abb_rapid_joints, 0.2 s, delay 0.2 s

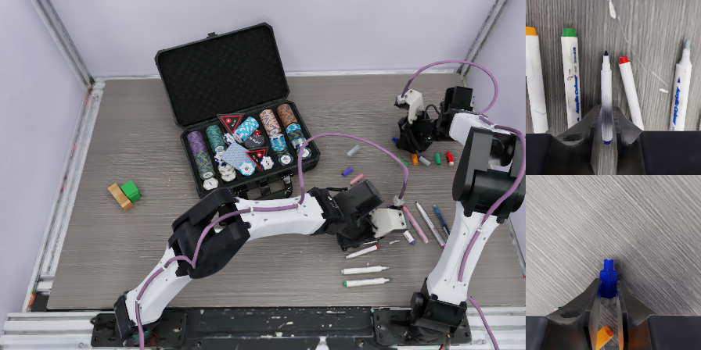R joints -15 124 83 -23 -37 -51, 478 -344 21, 50 50 -71, 71 -70 1, 16. L joints -66 131 97 -22 10 17, 196 -193 18, 5 -57 -82, -100 -8 -1, 8. Camera -159 8 951, 50 2 -86, -1 -100 -3
T_ROB_R: MoveAbsJ [-14.8,123.6,83.1,-22.6,-37.1,-50.8], vmax, fine, tool0;
T_ROB_R: g_MoveTo 15.6;
T_ROB_L: MoveAbsJ [-66.4,130.7,97.0,-22.4,10.3,16.5], vmax, fine, tool0;
T_ROB_L: g_MoveTo 8.1;

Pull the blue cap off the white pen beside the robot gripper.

T_ROB_R: MoveAbsJ [-14.9,123.6,83.4,-23.0,-37.2,-50.8], vmax, fine, tool0;
T_ROB_R: g_MoveTo 30.8;
T_ROB_L: MoveAbsJ [-66.3,130.5,96.6,-22.3,10.3,16.6], vmax, fine, tool0;
T_ROB_L: g_MoveTo 23.5;
